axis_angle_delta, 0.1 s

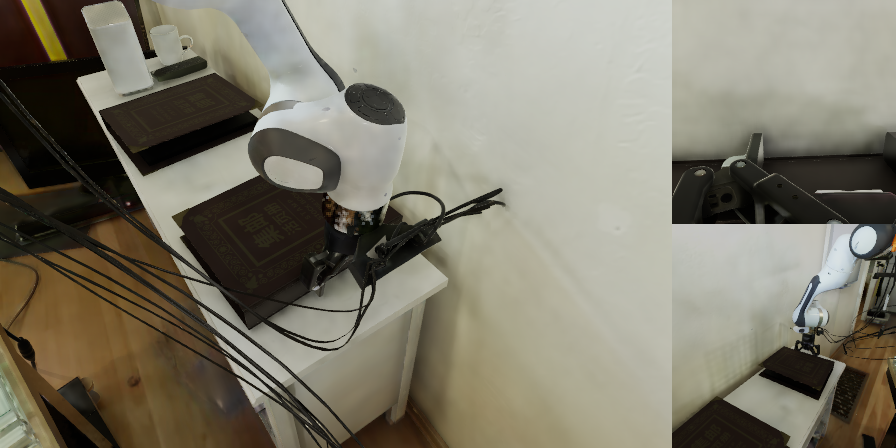R 504 -260 2, -2 17 -99, -99 13 4, 88. Camera 182 -589 570, 50 52 -69, 70 -72 -3

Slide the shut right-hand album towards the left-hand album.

position: -0.8 7.4 0.5; rotation: 0.37 0.50 -0.79 3.1
